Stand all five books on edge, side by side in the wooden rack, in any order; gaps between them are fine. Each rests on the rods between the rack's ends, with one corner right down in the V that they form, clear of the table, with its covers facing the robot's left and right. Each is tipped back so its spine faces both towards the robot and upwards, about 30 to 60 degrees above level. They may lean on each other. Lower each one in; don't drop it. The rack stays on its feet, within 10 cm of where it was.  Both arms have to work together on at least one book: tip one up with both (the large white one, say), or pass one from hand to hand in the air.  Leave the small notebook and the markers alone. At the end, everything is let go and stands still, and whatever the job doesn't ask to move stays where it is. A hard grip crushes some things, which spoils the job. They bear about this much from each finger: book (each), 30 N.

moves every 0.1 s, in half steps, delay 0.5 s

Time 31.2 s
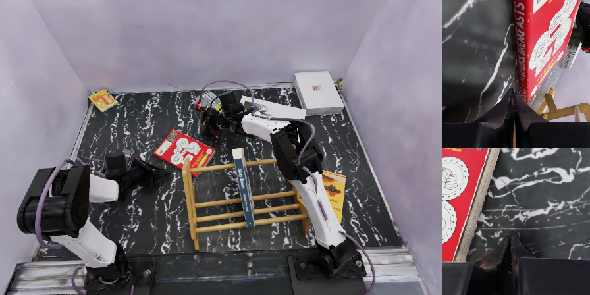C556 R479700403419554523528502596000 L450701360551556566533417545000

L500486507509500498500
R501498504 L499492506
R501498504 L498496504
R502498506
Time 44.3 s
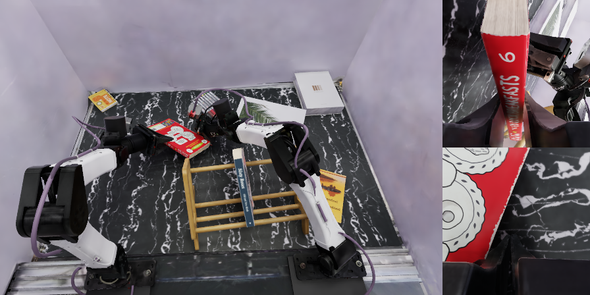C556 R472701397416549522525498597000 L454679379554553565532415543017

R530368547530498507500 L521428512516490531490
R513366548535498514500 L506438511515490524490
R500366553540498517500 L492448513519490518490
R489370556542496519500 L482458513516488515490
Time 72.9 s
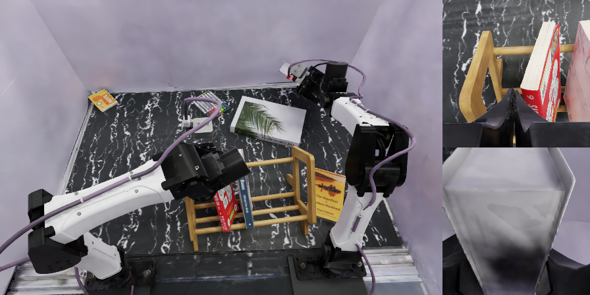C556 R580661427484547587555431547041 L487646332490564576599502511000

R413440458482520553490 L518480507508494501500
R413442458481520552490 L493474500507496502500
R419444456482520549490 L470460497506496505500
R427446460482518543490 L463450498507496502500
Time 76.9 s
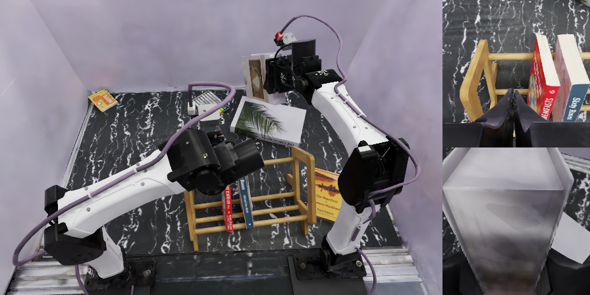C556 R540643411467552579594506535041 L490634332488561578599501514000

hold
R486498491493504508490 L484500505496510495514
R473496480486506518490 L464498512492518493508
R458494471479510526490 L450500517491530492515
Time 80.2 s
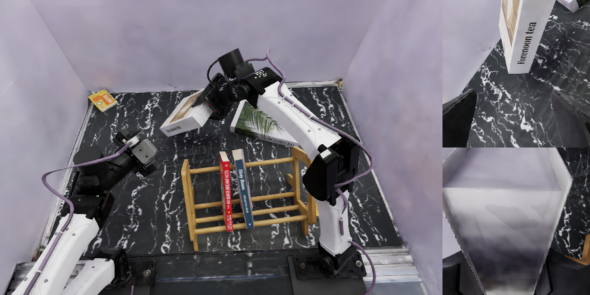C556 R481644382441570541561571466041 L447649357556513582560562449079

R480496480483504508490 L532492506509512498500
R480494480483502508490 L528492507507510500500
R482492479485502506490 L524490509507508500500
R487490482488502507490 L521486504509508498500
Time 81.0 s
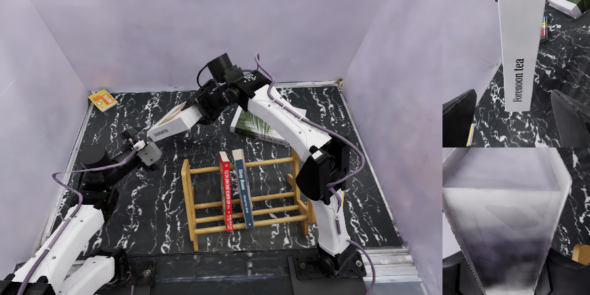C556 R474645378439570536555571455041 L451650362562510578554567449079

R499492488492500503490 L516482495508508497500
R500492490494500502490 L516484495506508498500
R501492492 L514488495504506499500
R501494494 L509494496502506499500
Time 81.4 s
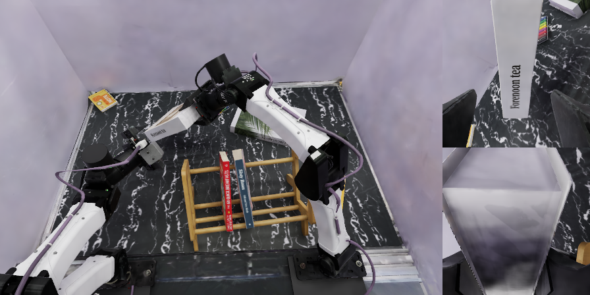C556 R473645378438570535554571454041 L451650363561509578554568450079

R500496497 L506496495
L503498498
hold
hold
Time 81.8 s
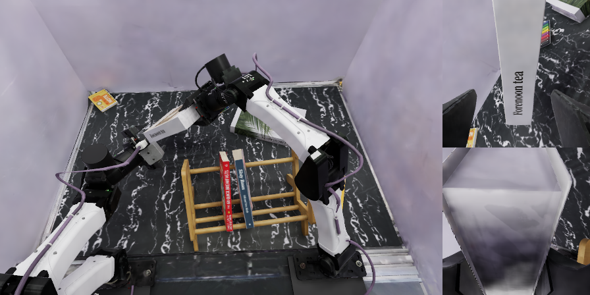C556 R473644377437570534553570452041 L452648362562507578553569451079

hold
hold
L515502516
L531504532
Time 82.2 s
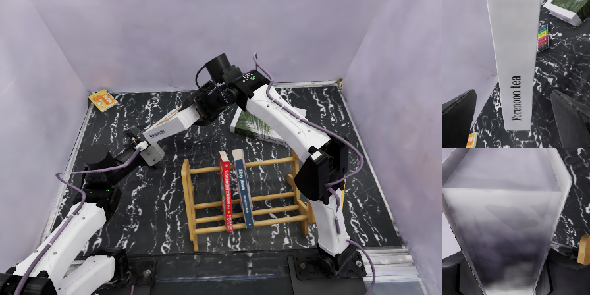C556 R473644376437571533553570451041 L453648362564506576552570451079

L542506549502498499500
L538498561503494498500
L528488567508490497500
L526482571509490496500
L514480552509490496491
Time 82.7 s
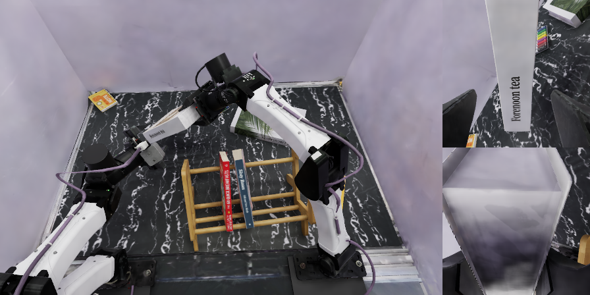C556 R473644376437571533553570451041 L456649363566507575551569449079

L504480532508492497491
L494478515508492497482
L494476512508492497482
L494480509506492498482
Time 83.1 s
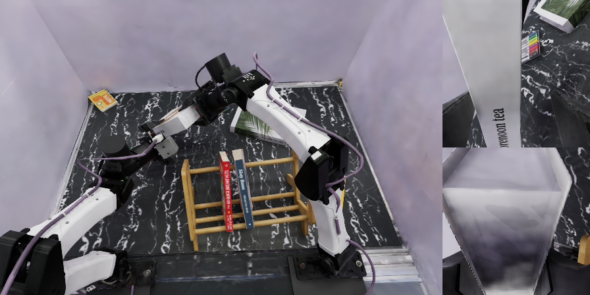C556 R473644376437571533553570451041 L463652371567509574550568447079

L494482509503494498482
L496486508503496498482
L498488504502498499482
L498496501500498500482
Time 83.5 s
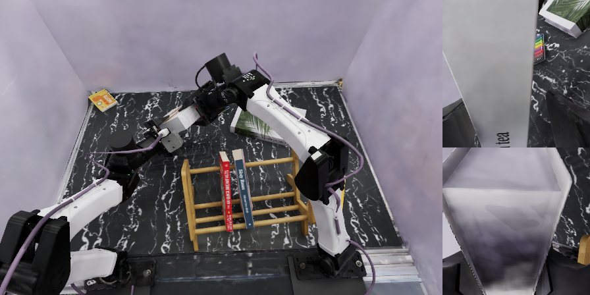C556 R473644376437571533553570451041 L464652374566507575551569448059

L498498501500498500491
L500498500500500500491
R500500500500500500532 L500498500500500500491
R500500500500500500532
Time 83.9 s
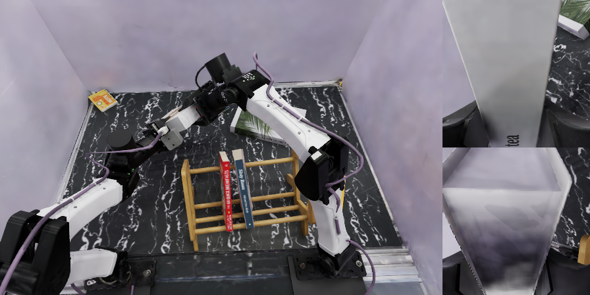C556 R473644376437571533553570451041 L463650375565505576552570451041

R500500500500500500527
hold
hold
hold
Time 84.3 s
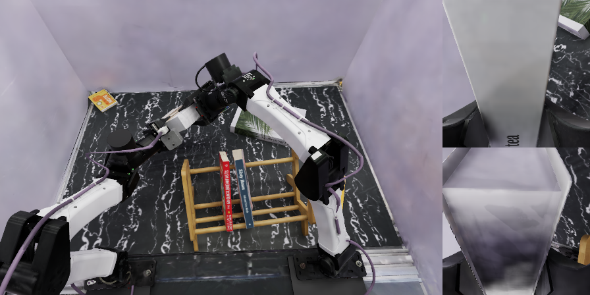C556 R473644376437571533553570451045 L463650375565505576552569451041

hold
R515486494 L496504501
R528474487 L492508503
R536464481 L491512504
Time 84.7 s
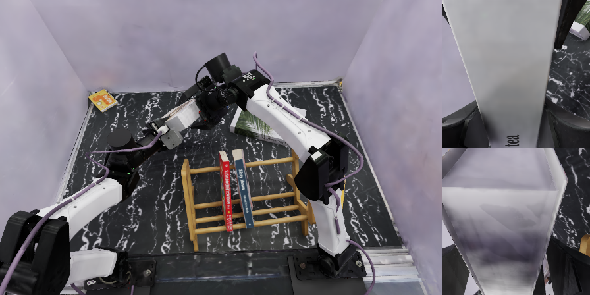C556 R473644376437570533553570452072 L463650375564505576553569451041

R542458476 L491514504
R542454473 L491514504
R542462479 L489516506
R540476483 L491516504
R536484485 L491516504
R534486485 L492514503
R532480483 L492514503
R532476483 L494516502
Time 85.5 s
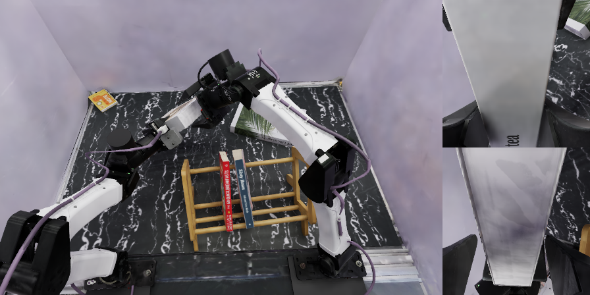C556 R476637374436569534552571452072 L463650375564505577553569451041

R531478484 L496514501
R526480488 L496514501
R523484490 L496514498
R521488492 L496514498
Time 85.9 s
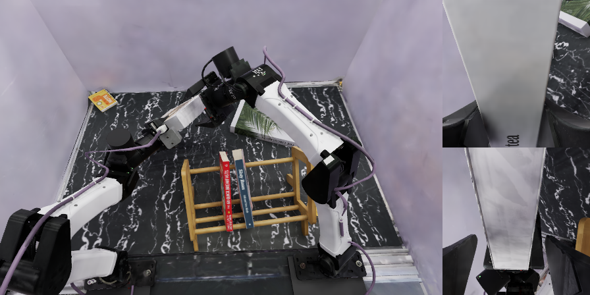C556 R478637373437570533552570451072 L462651376563506577553569451041

R521488492 L496514498
R521488492 L499516496
R517488492 L499516496
R512492493 L500512497
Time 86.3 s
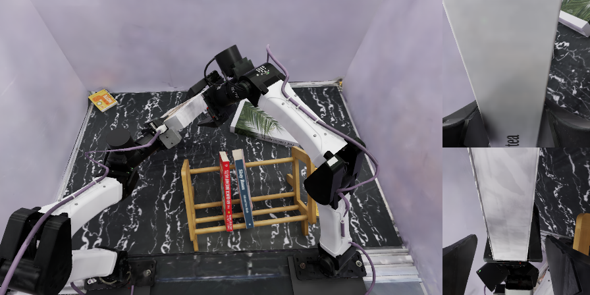C556 R479635372437570533552570451072 L462651376564505577553569451041

R504502495 L499506498
R499508498
R498510501
R498508501
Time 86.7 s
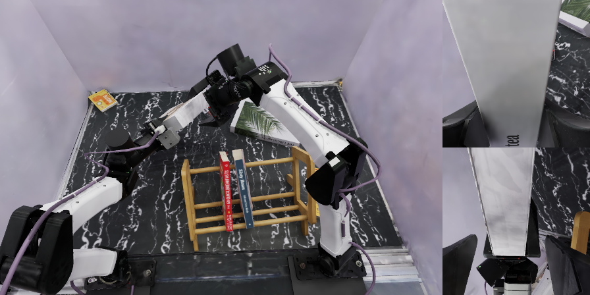C556 R481634372437570533552570452072 L461652376565505576553569451041

R498508501
R498508501
R498508501
R498508501
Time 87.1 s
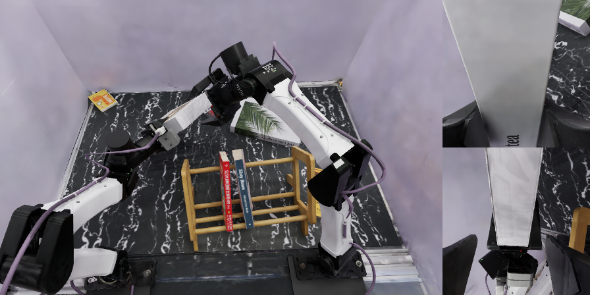C556 R482633371437570533553570452072 L461653376565505576552569451041

R498508501
R498508501
R498506501
R498504501
R498504501
R500504503
R498502501
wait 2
R517498502499504498500 L515476506491494492490
R534494502498506497500 L529450516481486484490
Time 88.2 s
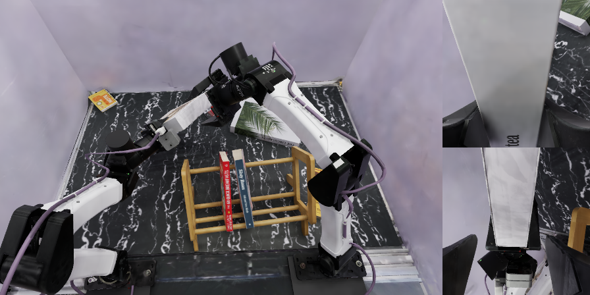C556 R482634371437571532553570452072 L461653376565505576552569451041

R540494503498508497500 L536440518478484481490
R555510514496514491495 L543410518476480475490
R563524520495518486495 L538410514471476472490
R553522518495516486500 L527434510471478474490
R557542522492518483493 L530422503471476472490
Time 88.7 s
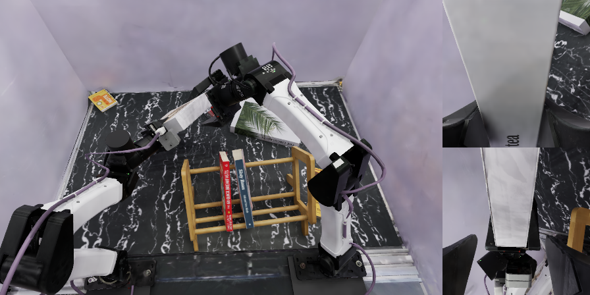C556 R483634371437571532553569451072 L462654376563508577554567449041

R559562526489520478493 L533404498474474469490
R554564519487518480495 L533402498483478470490
R561576522485522476494 L538374494489476466490
R571594524481526472494 L538354494493472460490
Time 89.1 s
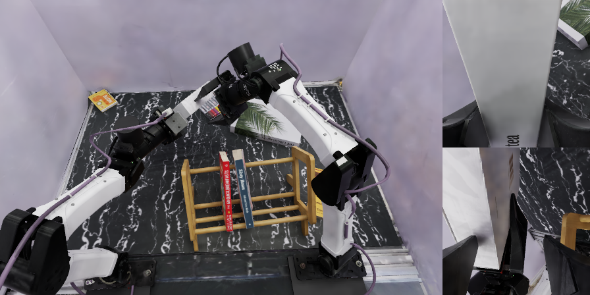C556 R489636375441573535551567447068 L468645379557514581563556446041

R566592518480522473495 L533356500504476462490
R557584510481518472500 L524356512517482462490
R545578496480512473500 L514364519524484465490
R555592496478516471494 L517350512518476461490
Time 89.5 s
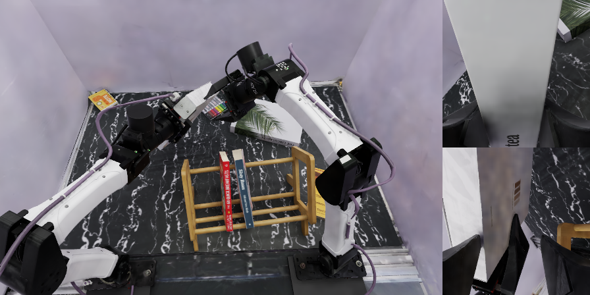C556 R494638378444573538549567444062 L471646376549530582571542443041

R554590495477516472494 L515350514521476464490
R550588493477514472495 L512354519525478466490
R562592493474516469500 L509342518523468460490
R553584488477512472500 L502352523525470464490
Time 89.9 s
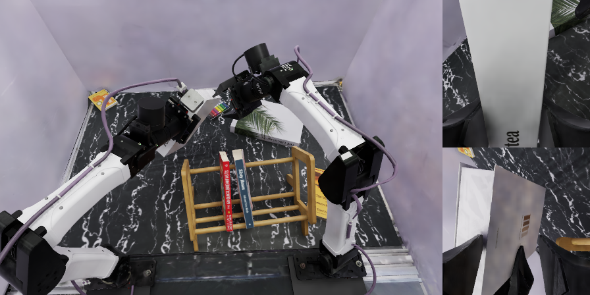C556 R499641383448574542546566440058 L475643372546538580575532442041

R552582486475512474500 L500356527528472467490
R550580483475510474500 L496366531529472468490
R563592488473514470494 L494356519522462466490
R582612493469520468494 L499340506515452464490
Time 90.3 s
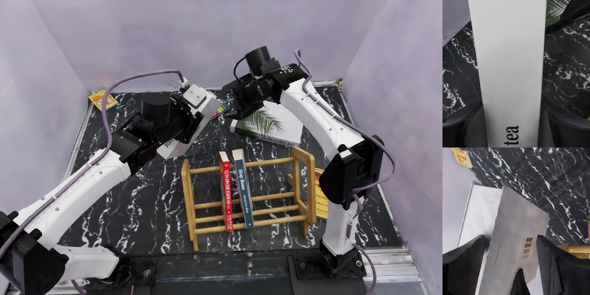C556 R501644385451576543545564438054 L478640369545542579578526442041

R574608489470516470495 L496350511516456465490
R559590486474512475500 L490384510513462470490
R550566500484512482494 L491448484492466479490
R559566508487516482494 L501468462478464481490
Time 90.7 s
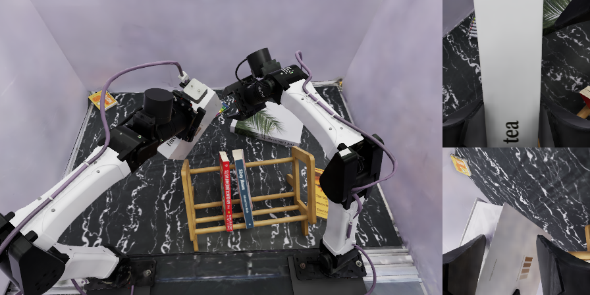C556 R504647387455577545543562435052 L480635367543543579581520445041

R557566510488516484500 L507462460481470482490
R566568515490520483495 L498458454481464482490
R565570516491520484495 L487470450477458482490
R555562514492518486500 L488480457479462486490
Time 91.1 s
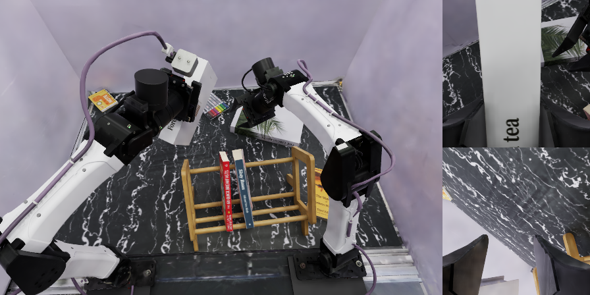C556 R513659385467587537544549425047 L479616369533531589592512462041

R561566514490520487493 L488486451482458486490
R564568515490522487494 L480494447482454489490
R554562512490520487495 L481492454486458491490
R559568508490522487492 L484496452490458490490
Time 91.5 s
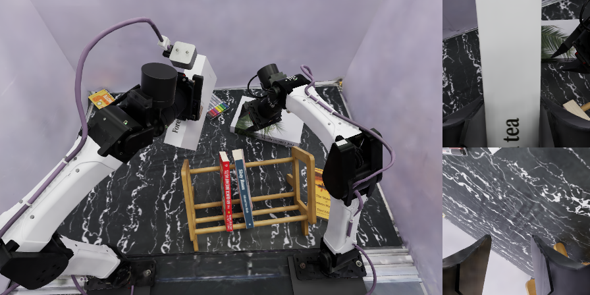C556 R521668386475591534542542419039 L481609362524536590596501474041

R556564508490522487492 L478508454492458493490
R556564505490522490494 L481506454495460494490
R554556505493520490500 L487514460496468495490
R545548504494518492500 L486520468500472497490
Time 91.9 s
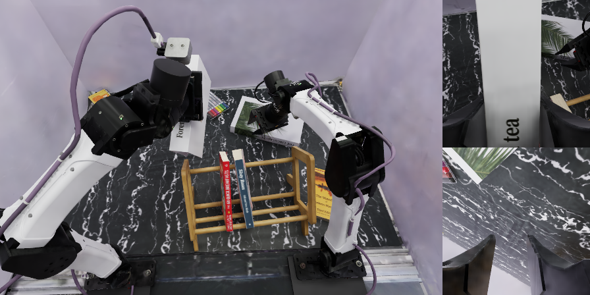C556 R529676387481593531537536414033 L482605355514541590599492488041

R537544502494514492500 L487522472502478499490
R530536503495514494500 L490522477502482503490
R527532502495512494500 L488520481502486503490
R527532500494512492500 L487514482504486502490
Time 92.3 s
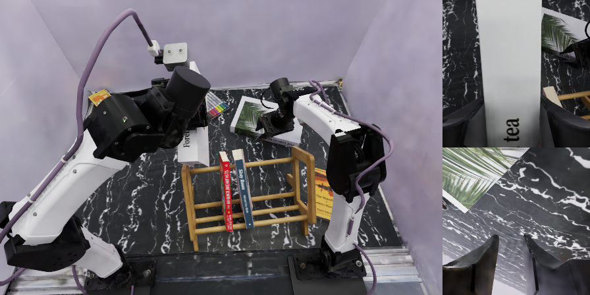C556 R536683387487595529531532411026 L483606348504545589599488502041

R526532498492512493500 L485512484504488502490
R526532498492510493500 L486506481506488501490
R528534497492510493500 L484504482506490501490
R525530496492510493500 L484500485507490502490
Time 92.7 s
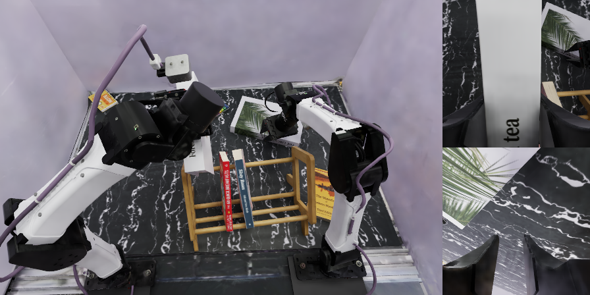C556 R539687387489595529528531409026 L483610345500546589599487507041

R520526497494508495500 L482496489505492504490
R516520498495508494500 L480492493505492504490
R515520496495506494500 L480492493505492504490
R514520495494506495500 L481492494506492505490
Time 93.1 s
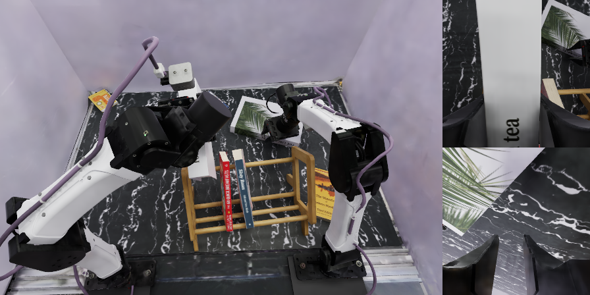C556 R541689387490595529526530408025 L484613343498546589599486509041

R514520495494506495500 L481492494506492505490
R512518496494506495500 L484492495504494505490
R509514496495504496500 L485494496502496503490
R506506495 L492494499
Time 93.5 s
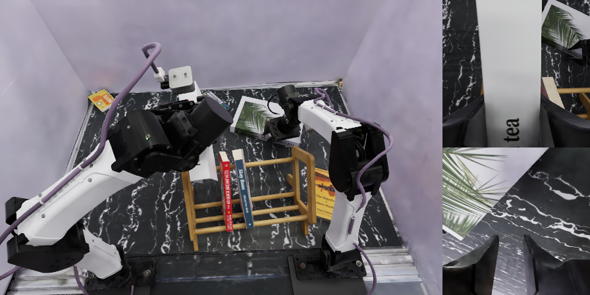C556 R542690387490595529526530408025 L484614342498546589598486510041

R504502495 L497494500
R502500496 L500494500
R501500494 L503496500
R499498496 L503496500
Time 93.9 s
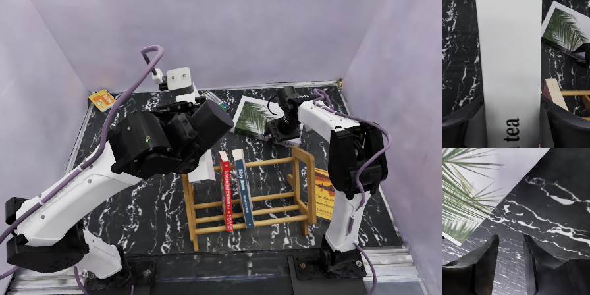C556 R543692387493596527524528407025 L482613342494545589598488513041

L503496500
L503494500
L503496500
L503496500
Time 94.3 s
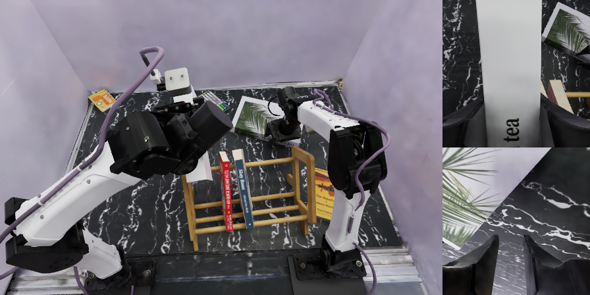C556 R543692387493596527524527407025 L482613342493544589598489513041

hold
hold
hold
hold
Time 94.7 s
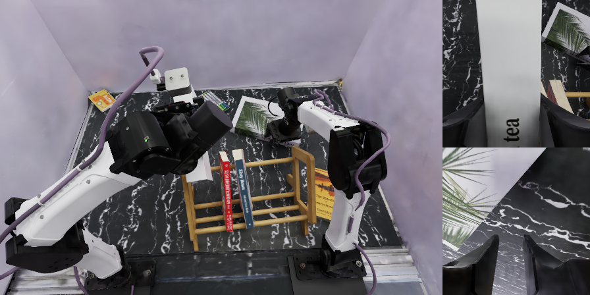C556 R544692386493596526524527407025 L482613342493544590598488513041

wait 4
L512528499512500506490
L519554496524500512490
L523578488530500517490
L524578489534498519490
L523562488534494512490
L518558481532492509490
L508534487524492505490
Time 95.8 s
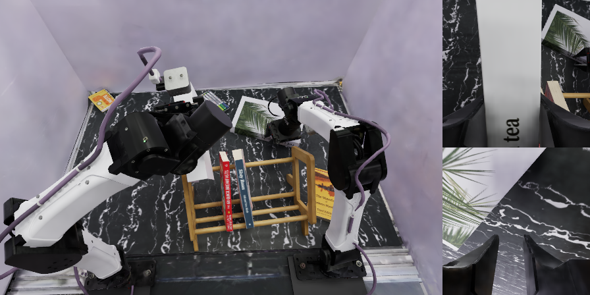C556 R544692386493596526524527407025 L483616341494542591599489512041

L500532483520492503490
L494528482517490502490
L493538478515490504490
L491534482510492507490
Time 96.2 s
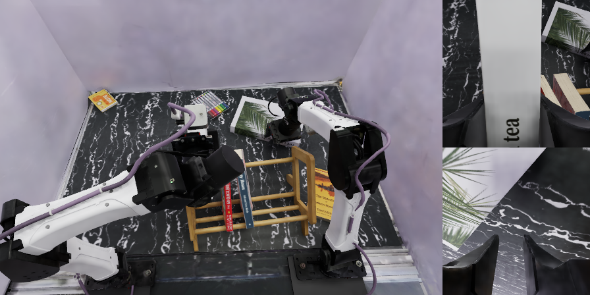C556 R544692386493596526524527407025 L487628337494530595600497507041

L488540487510492513490
L486544491508492517490
L488548487507494520490
L489548488507494520490
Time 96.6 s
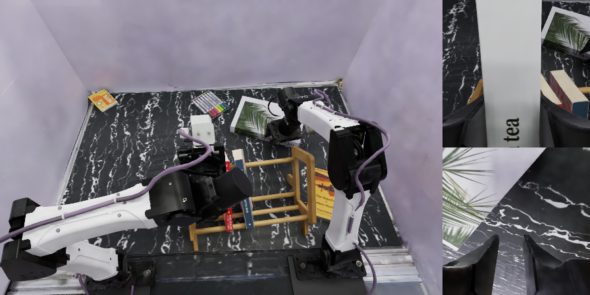C556 R544692386493596526524527407025 L490631333495523597600494507041

L489546488507494520490
L487544490506494518490
L487542490506496518490
L487536492506496518490
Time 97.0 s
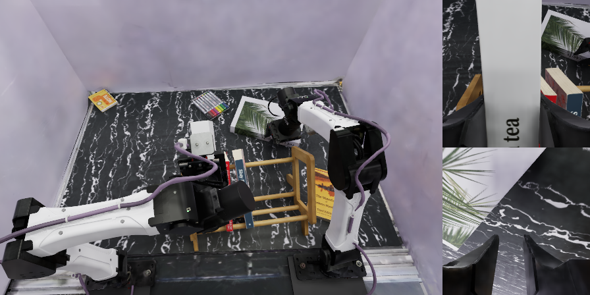C556 R544692386493596526524527407025 L490633331494521598599492508041

L485528496508496517490
L484526499508496517490
L486524501506496518490
L486524501506496518490
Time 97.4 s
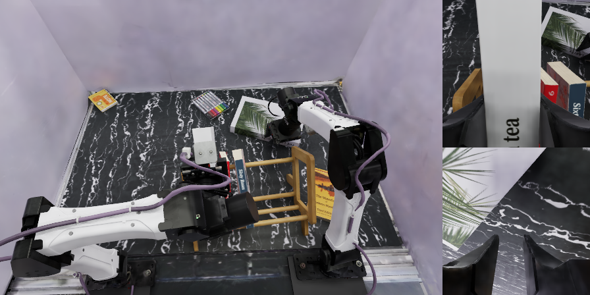C556 R544692386493596526524527407025 L491636329493521598599493508041

L487522502506496518490
L488520501505498516490
L490512500504498512490
L493502500502498506490
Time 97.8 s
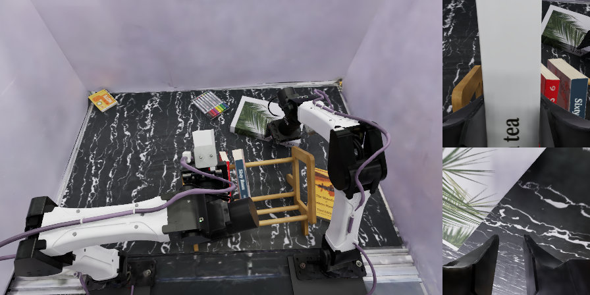C556 R544692386493596526524527407025 L490637328493520598599493509041

L496496501
hold
L501494502
L503492500
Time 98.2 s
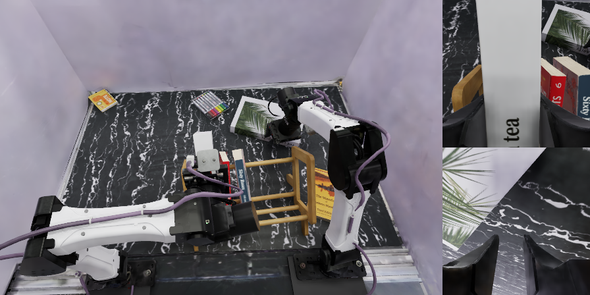C556 R544692386493596526524527407025 L489640329491518598600498510041

L503494500
L503492500
L504494502
L503494500
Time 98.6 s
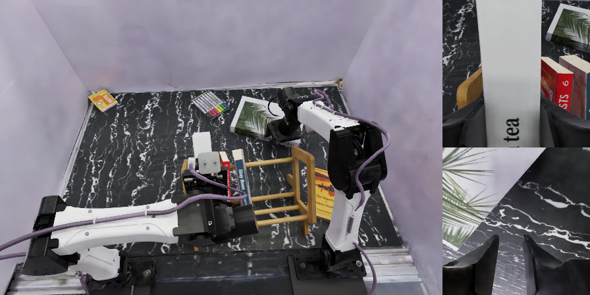C556 R544692386493596526524527407025 L489641328490517598599501510041

hold
hold
hold
hold
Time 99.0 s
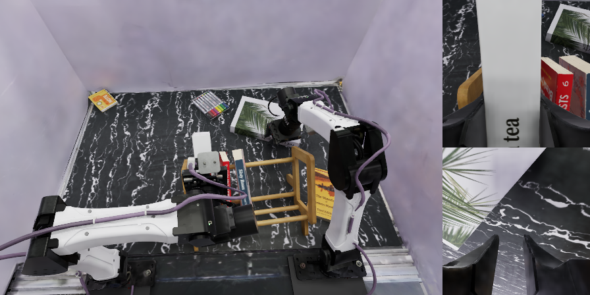C556 R544692386493596526524527407025 L489640328490517598599500510041

hold
L501528492501502502490
L502550483
L502552483
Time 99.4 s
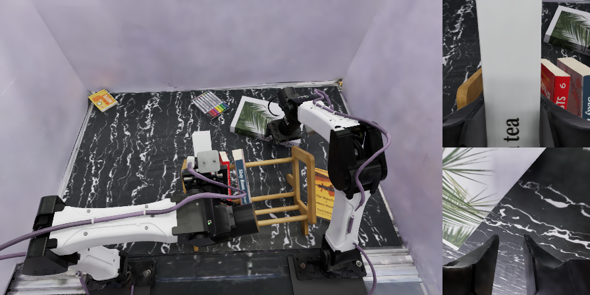C556 R544692386493596526524527407025 L489640328490517598599499510041

L500564483
L494560485504500505490
L490554487
L490550490505500504490
L490544493505500504490
L488540494506500505490
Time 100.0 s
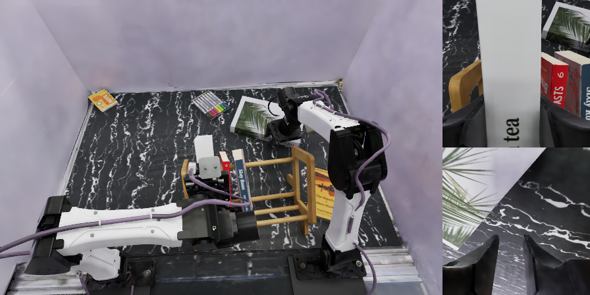C556 R544692386493596526524527407025 L491644327491517598600498509041

L491532494505500506490
L489530496503500508490
L488528497503500508490
L488532497503500508490
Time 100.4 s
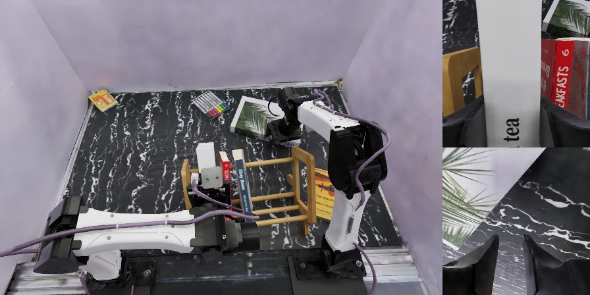C556 R544692386493596526524527407025 L491651325491517598599497510041

L488538497503500508490
L489538498500500507490
L489536498499498506490
L490534500495498504490
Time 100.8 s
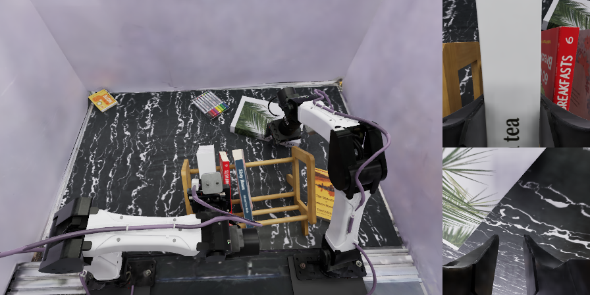C556 R544692386493596526524527407025 L491653324491515598599496510041

L490532500495498504490
L490532500494498505490
L489532498494498505490
L489532498492498506490
